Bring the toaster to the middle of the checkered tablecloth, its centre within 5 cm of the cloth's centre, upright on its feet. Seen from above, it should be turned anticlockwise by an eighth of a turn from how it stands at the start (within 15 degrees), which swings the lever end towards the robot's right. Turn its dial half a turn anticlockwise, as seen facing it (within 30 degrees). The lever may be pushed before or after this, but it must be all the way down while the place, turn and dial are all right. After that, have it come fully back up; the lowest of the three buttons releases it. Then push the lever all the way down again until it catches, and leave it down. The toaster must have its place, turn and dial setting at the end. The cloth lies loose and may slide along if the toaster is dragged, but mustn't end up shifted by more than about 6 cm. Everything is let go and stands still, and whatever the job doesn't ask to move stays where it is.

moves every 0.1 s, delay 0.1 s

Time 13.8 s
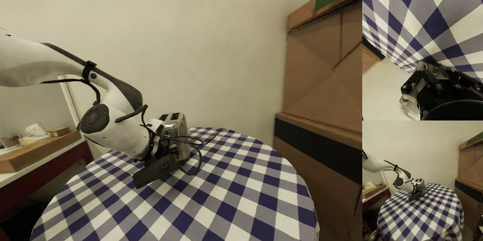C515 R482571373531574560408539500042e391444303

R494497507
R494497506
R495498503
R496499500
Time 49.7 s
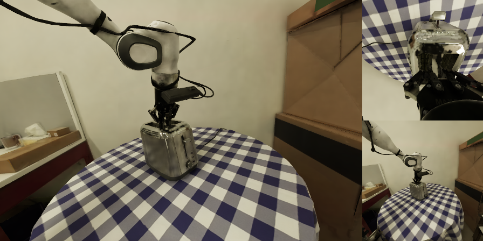C515 R478538384480596521426499433024e416418297

R499508502
R500507501
R500507500
R500507499
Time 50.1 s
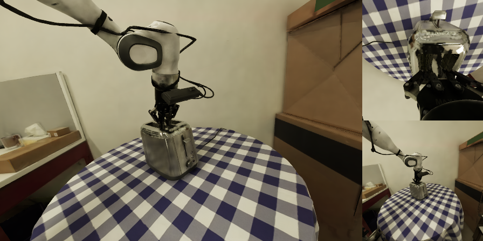C515 R477538384479595523426500433024e417418297

R500507499
R500507499500499500522
R500507499500499500522
R500507499500499500523
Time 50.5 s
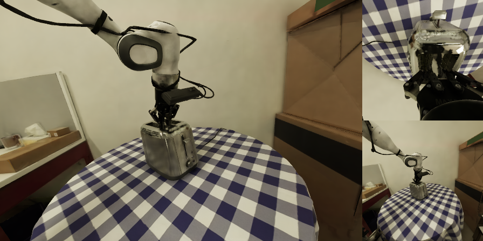C515 R478538385479595524426500433028e417418297

R499511494498500500514
R498514490497500500505
R497514489497500500500
R498512491
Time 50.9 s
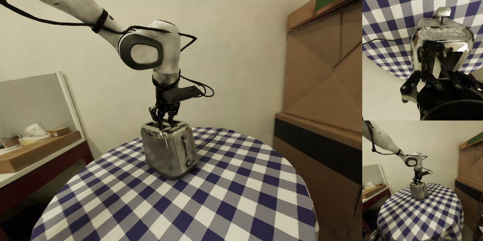C515 R478538386479595525426501432046e417419297

R499507493
R499502496
R500498498
R500497499
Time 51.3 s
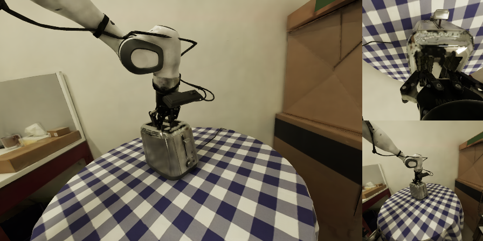C515 R478541384479595523426500432046e417420297

R499497499
R501490497
R502483495
R504470492
R506460488
R512451478499499501494
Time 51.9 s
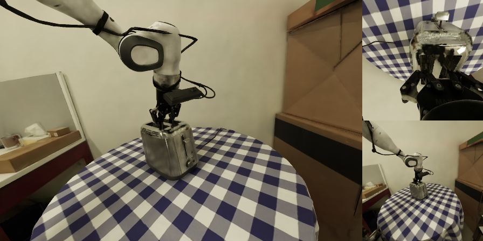C515 R479538385480595524426501433046e417418297

R516446469499499503494
R527456455500500505482
R536468444501500506486
R541484437502499507472
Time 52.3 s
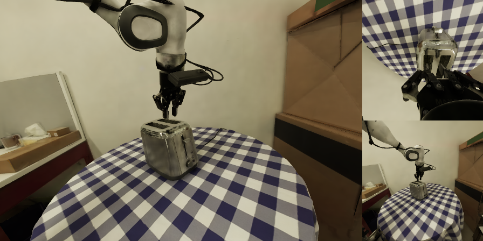C515 R487525378481595525426503433033e419411292

R542495436503499507482
R528513453502499506477
R513527472502499505486
R497531493502499504493
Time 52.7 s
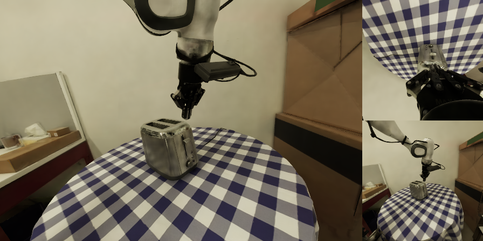C515 R502525360478594527425501433005e426407288

R490533505501498503500
R492526509
R498519509
R503510508
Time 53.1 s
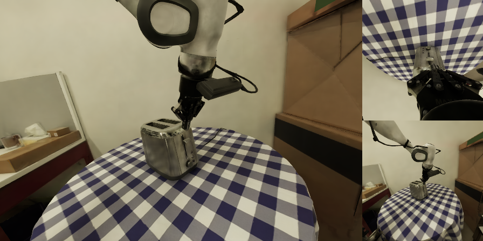C515 R499533358474593527427499432000e428409290

R505504508
R506502508
R506501508
R506502507
R505502507
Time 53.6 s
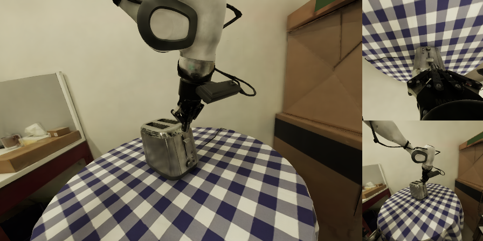C515 R498535359474593527427499432000e428410290

R505503505
R503503504
R502502502
hold
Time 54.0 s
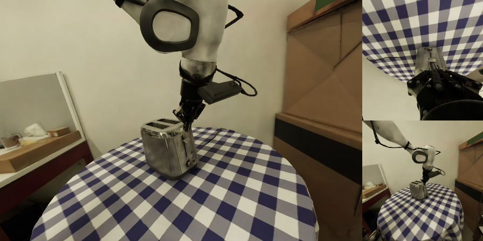C515 R500535360475593528426500432000e428412291

hold
R498498500
R498498500
R497498499
R497498499
R497498499
R498498499
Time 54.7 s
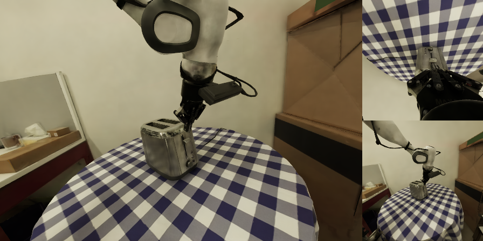C515 R500536361475593527427500432000e429412291

R499498499
R499498499
R499498499
hold
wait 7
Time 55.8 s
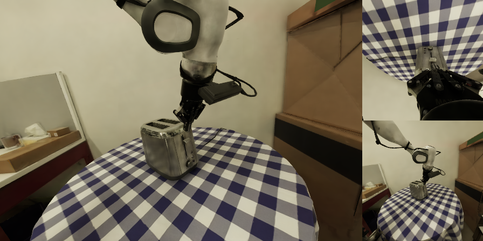C515 R500535361474593528427500432000e429412291

R499501498
R499501498
hold
hold
hold
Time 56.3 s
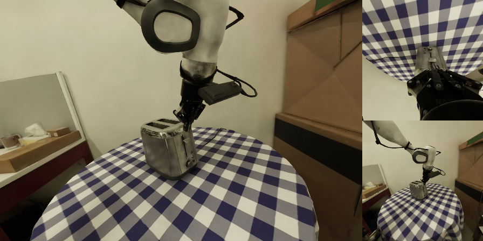C515 R500535360474593528426500432000e429412291

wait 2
R499506501
R499512502500501500500
R498520503
R499527504
R502536505
R505542504
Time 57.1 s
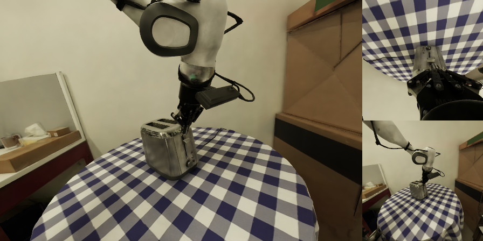C515 R497538360472592528426498433000e429413291

R508545505500500497500
R510546507500500497500
R510544508500500497500
R510543508500500497500
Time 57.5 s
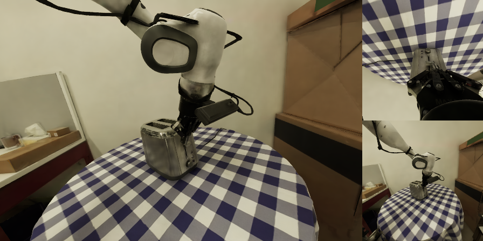C515 R496547360472592528426498433000e430417293

R510535508500499496500
R510531508500499496500
R510529508500499496500
R510527508500500497500
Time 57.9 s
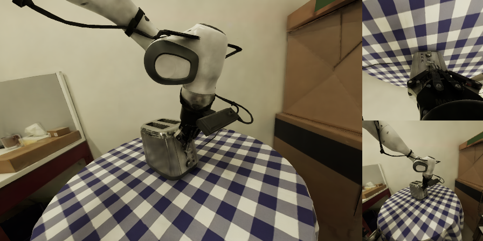C515 R496552360472592528426498433000e431421295

R509530507500500497500
R509533506500500497500
R509531505499500496500
R509532505499500496500
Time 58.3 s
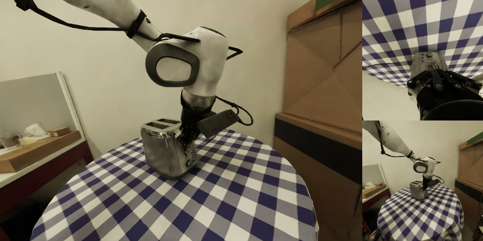C515 R496553361472592528426498433000e432422295

R509532505499500496500
R508533505499500496500
R508534505499500496500
R508533505499499496500
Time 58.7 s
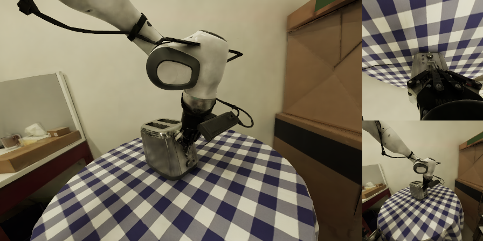C515 R497555361472592528426498433000e432423295

R507533505500499497500
R507530505500499497500
R507528505500500497500
R507526505499500497500
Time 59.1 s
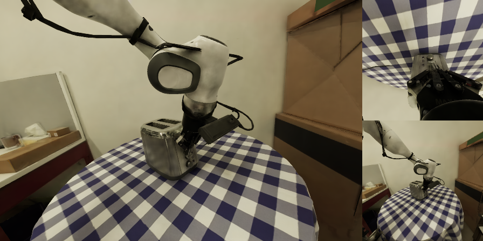C515 R497557361472592528426498433000e433425296

R506524505499500497500
R506523505499500497500
R506522505500500497500
R506522505500500497500
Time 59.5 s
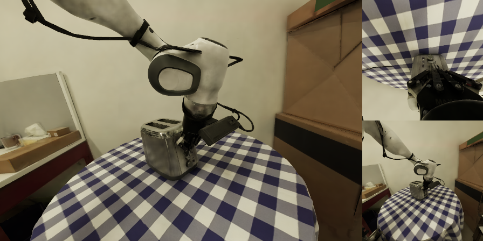C515 R497558360472592528426498433000e433426296

R506521505500500497500
R509509503
R512496500501500498500
R522497498503500500500
R531499496505500502500
R535510495507499505500
R536520499508499507500
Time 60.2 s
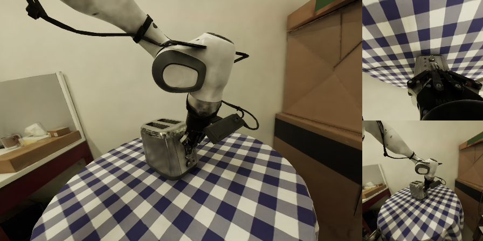C515 R501556360472591530425499433000e436426295

R525532506507499505500
R514541512505499503500
R504538514502499501500
R498535516
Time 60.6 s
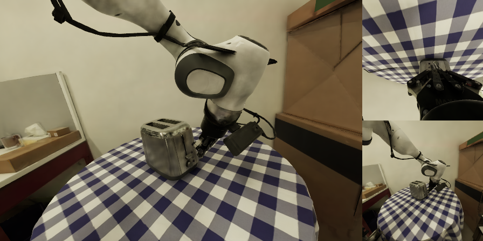C515 R508560358467587537425499434000e444431292

R498530516501498500500
R501525513
R504522510
R505519507
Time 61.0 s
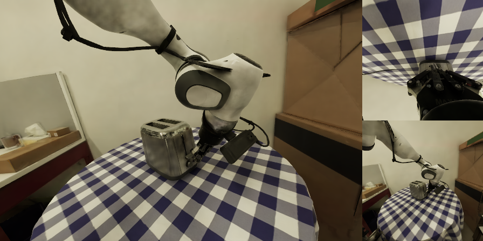C515 R506566361465586537426499433000e445436293

R505516507
R504514507
R503513507
R502513509
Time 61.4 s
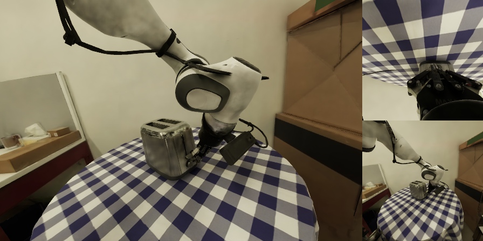C515 R506567362465586537426499432000e445437294

R500513510
R499513511
R498513511
R500513509
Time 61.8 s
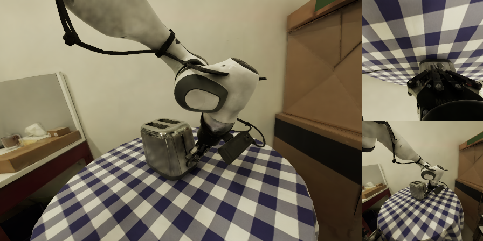C515 R505567363465586537427499432000e445437294

R499513511
R497513512
R497513512
R497513511
R497513511
R497512511
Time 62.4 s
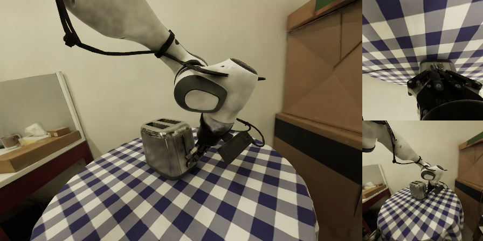C515 R505567364465586537427500432000e445438294

R497511509
R498510507
R498508506
R499506503
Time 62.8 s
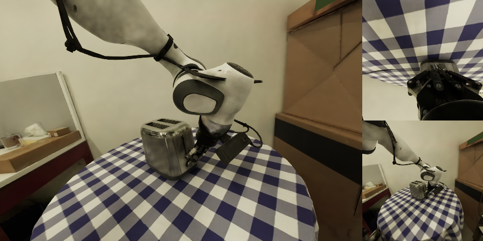C515 R504569366466586537426500433000e445439294

R499504503
R499504503
R499504503
R503502498
R508500493
R516495483
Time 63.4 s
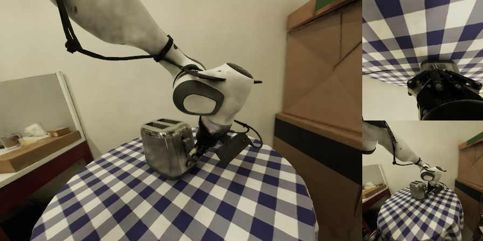C515 R504569366466586537426500433000e445440294

R525490473
R525471468498500498500
R520452465497499497500
R507433468496498497500
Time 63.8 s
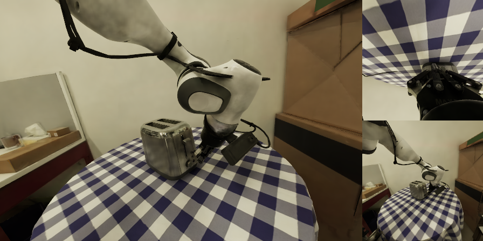C515 R509567363468587537424500434000e445438294

R495419469494497497500
R486413470493498497500
R481413469492499497500
R471435478493499498500
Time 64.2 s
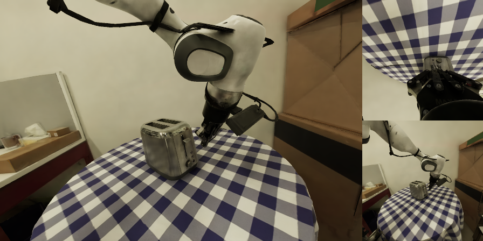C515 R513548360473590534426503433000e440425293

R464457488494499500500
R465481492495500501500
R472496492495500500500
R484502488495500499500
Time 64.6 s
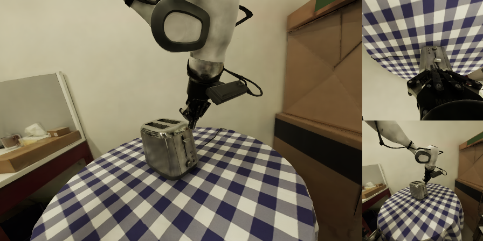C515 R503535364474591531426502433000e431414291

R493501486496500499500
R500499484497500499500
R504497483497500499500
R505497482497500499500
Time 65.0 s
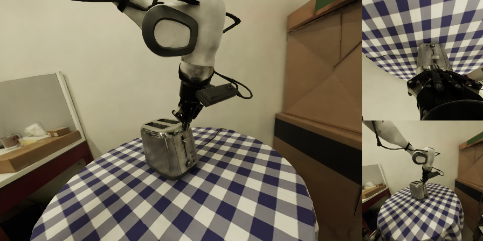C515 R498536365473592530426501433000e429414292

R505497482
R505497482
R505497482
R504496485
R502495490
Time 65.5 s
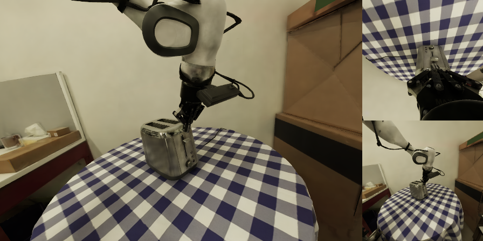C515 R499537362474593528426500432000e429414292

R500494495
R499496498
R499498500
hold
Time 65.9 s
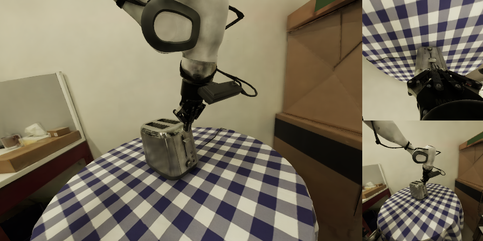C515 R500535360474593527426499433000e429412291

hold
R500502501
R500502501
R500502502
R500502502
R500502501
R501502501
R501502501
R501501501
R501501501
R502501501
R502501501
R502501501
R501507501
R500514502
R499522503
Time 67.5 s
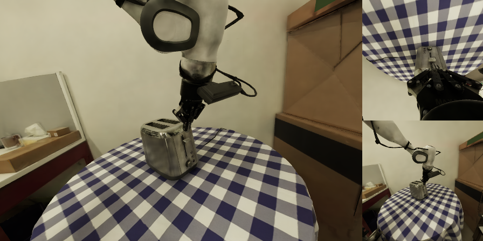C515 R499535360474593527426499433000e429412291

R499527503
R500532505
R502534506
R503535508
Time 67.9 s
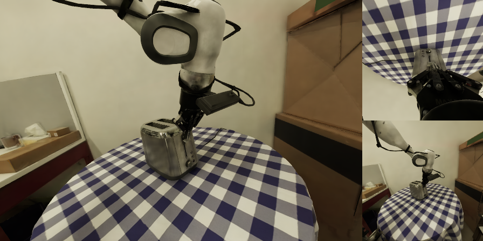C515 R498543360474593525426498433000e429415292

R503536508
R502535508
R502534508
R502525508
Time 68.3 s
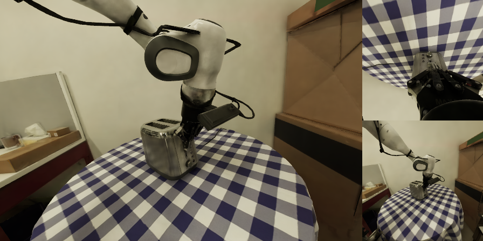C515 R498551360474593525426498433000e431421294

R502522508
R502523507
R502522507
R501523506
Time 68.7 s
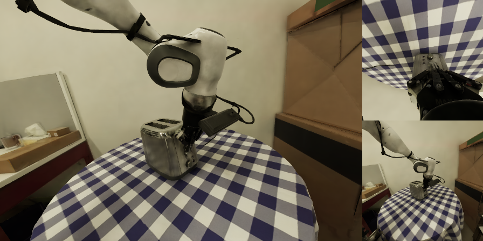C515 R498554360474593526426498433000e432423295

R501523506
R501520505
R501520505
R501519505
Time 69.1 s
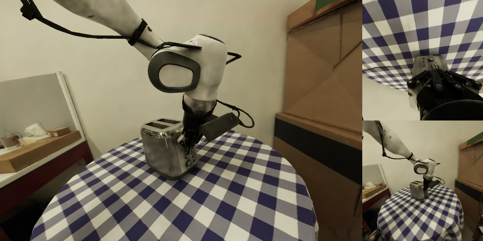C515 R498557360474593526426498433000e433425296

R501519505
R501518505
R501518505
R501520505
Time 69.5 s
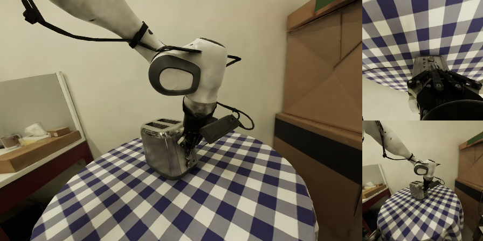C515 R498559361474593526426498433000e433426296

R501520504
R501520504
R501520504
R500520503
R500520503
R500520503
R500520503
R500520503
R503508500
R506496497
R510481492
R515465486
R519451479
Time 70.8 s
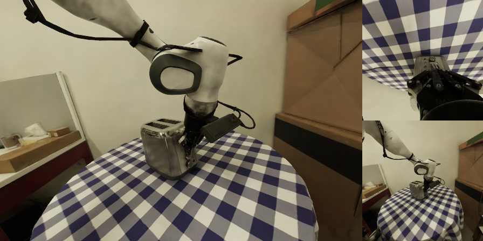C515 R500557361475593527426499433000e434425296

R517442473
R511435472501499502540
R507432473501499503540
R500440477501499504540
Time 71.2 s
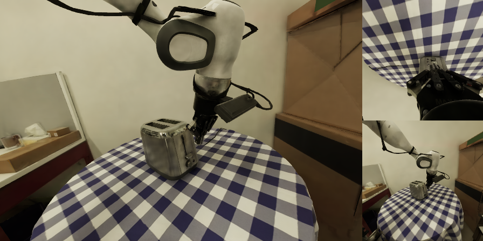C515 R509544355478594527426501433009e434418292

R495449481501500504540
R491463485501500504540
R489474487500500503540
R488484490499500503540
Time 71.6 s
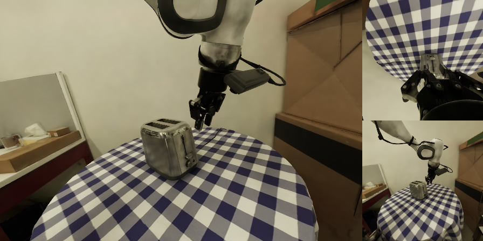C515 R513530352477593528426502433046e434410288

R488490492499500503537
R488492493499500503527
R489493494499500503517
R490492494499500503508
